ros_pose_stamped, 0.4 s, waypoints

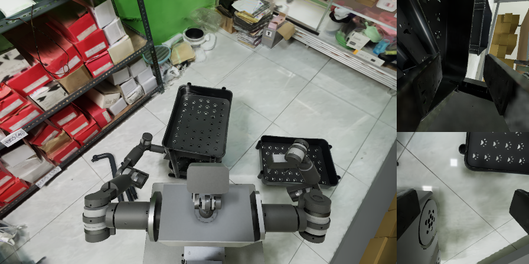R 298 -400 328, 1 2 -100, 4 -100 -2, 86. L 447 84 174, -1 -92 -39, 3 -39 92, 40. Camera -131 18 1430, 52 1 -86, 2 -100 0
right_pose: {position: {x: 0.2981, y: -0.3998, z: 0.3281}, orientation: {x: -1.000, y: -0.020, z: -0.007, w: 0.010}}
right_gripper: {position: 0.0860}
left_pose: {position: {x: 0.4468, y: 0.0841, z: 0.1738}, orientation: {x: 0.833, y: 0.010, z: -0.014, w: 0.553}}
left_gripper: {position: 0.0402}

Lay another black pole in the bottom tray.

right_pose: {position: {x: 0.2981, y: -0.3998, z: 0.3280}, orientation: {x: -1.000, y: -0.020, z: -0.007, w: 0.010}}
left_pose: {position: {x: 0.4890, y: 0.1674, z: 0.1862}, orientation: {x: 0.852, y: -0.005, z: 0.076, w: 0.517}}
left_gripper: {position: 0.0392}
